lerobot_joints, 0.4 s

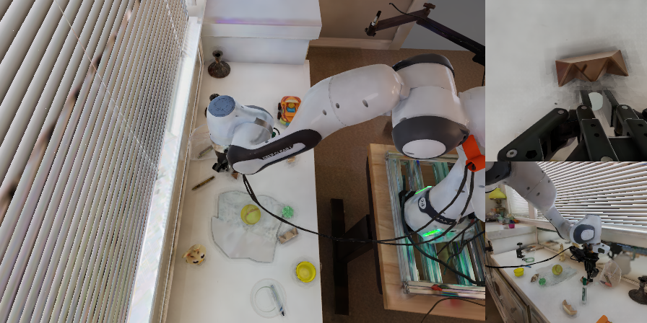R joints -7 39 -2 -96 1 135 18, 674 -104 15, 0 0 -100, 45 89 0, 19. Camera 580 365 989, 4 -45 -89, -100 -9 0
{"j1.pos": -6.8, "j2.pos": 38.7, "j3.pos": -2.3, "j4.pos": -95.7, "j5.pos": 0.8, "j6.pos": 134.8, "j7.pos": 18.4, "grip.pos": 22}

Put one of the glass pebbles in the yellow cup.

{"j1.pos": -6.7, "j2.pos": 34.0, "j3.pos": -2.4, "j4.pos": -95.9, "j5.pos": 0.6, "j6.pos": 130.3, "j7.pos": 18.5, "grip.pos": 0}
